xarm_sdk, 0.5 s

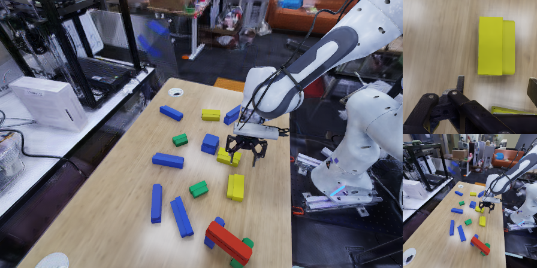R 372 50 86, 1 43 -90, 100 -2 0, 76. Camera 478 506 686, 8 -69 -72, -99 -16 5
arm.set_servo_cartesian([371.5, 50.0, 86.2, -179.9, -25.2, 89.0])
arm.set_gripper_position(740)

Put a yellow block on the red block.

arm.set_servo_cartesian([376.2, 50.1, 84.5, -179.8, -25.0, 88.9])
arm.set_gripper_position(742)
